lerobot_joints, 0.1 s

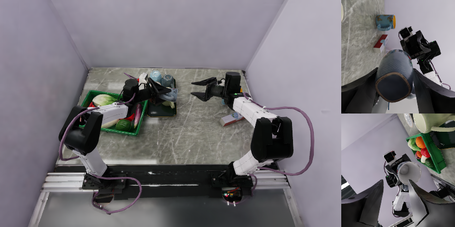R joints 5 92 60 2 -46 92, 402 -133 235, 54 76 -36, -53 -2 -85, 50. L joints -23 103 56 33 37 -78, 385 5 211, 48 -86 -16, 2 -17 98, 65. Camera -124 9 863, 51 -3 -86, -2 -100 2
{"right_j1.pos": 4.5, "right_j2.pos": 92.2, "right_j3.pos": 59.6, "right_j4.pos": 1.9, "right_j5.pos": -45.5, "right_j6.pos": 92.1, "right_grip.pos": 56, "left_j1.pos": -23.0, "left_j2.pos": 102.7, "left_j3.pos": 56.5, "left_j4.pos": 33.3, "left_j5.pos": 37.3, "left_j6.pos": -78.2, "left_grip.pos": 74}

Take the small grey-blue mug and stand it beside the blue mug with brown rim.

{"right_j1.pos": 6.8, "right_j2.pos": 91.3, "right_j3.pos": 55.6, "right_j4.pos": 10.4, "right_j5.pos": -46.8, "right_j6.pos": 98.2, "right_grip.pos": 57, "left_j1.pos": -22.6, "left_j2.pos": 104.2, "left_j3.pos": 53.0, "left_j4.pos": 45.7, "left_j5.pos": 39.7, "left_j6.pos": -85.3, "left_grip.pos": 27}
